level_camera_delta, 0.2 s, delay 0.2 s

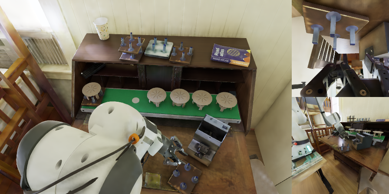R 134 858 336, 75 61 -26, 34 -2 94, 40. Camera 947, -3 77 63, 100 4 0

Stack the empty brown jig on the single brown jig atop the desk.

R499510502499501504501
